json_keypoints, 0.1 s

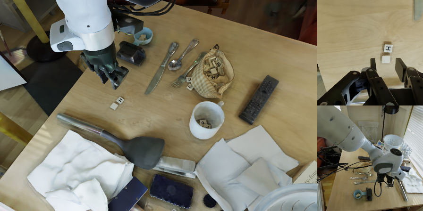R 615 -140 92, 1 -1 -100, 52 86 -1, 36. Camera 961 -1 596, -47 0 -88, 0 100 0
{"arm": {"points": [613.3, -138.4, 211.9, 600.1, -164.1, 92.1, 629.1, -116.2, 91.8]}}

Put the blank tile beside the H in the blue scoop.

{"arm": {"points": [646.8, -144.1, 173.9, 631.3, -167.1, 53.9, 660.7, -120.3, 53.9]}}
